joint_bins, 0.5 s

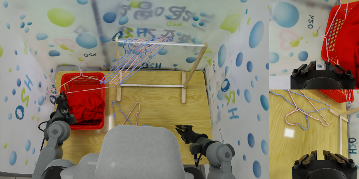R joints 70 -62 -117 137 -30 16 -65, 287 -235 185, 50 42 -76, 79 15 60, 20. L joints 90 -59 -41 -131 60 29 40, 429 370 230, 84 19 -51, -47 -23 -85, 23. Camera 12 -29 1352, 38 2 -93, 5 -100 0

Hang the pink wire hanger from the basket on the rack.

128 128 128 128 128 128 128 58 104 148 108 158 119 101 183 70
